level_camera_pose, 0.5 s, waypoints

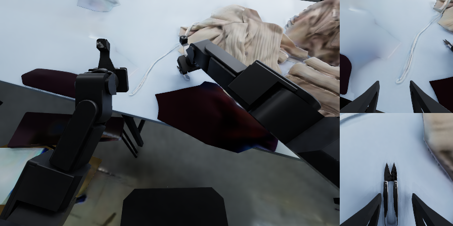R 74 485 522, -19 90 40, 90 0 43, 47. L -172 372 365, -1 62 79, 100 0 1, 46. Base. Camera 507, 0 86 51, 100 0 0
R519621380481590540590500543047 L457593341499562579600500501046 B500500500

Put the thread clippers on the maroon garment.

R518623381482590539590499543043 L457593341499562579600500501048
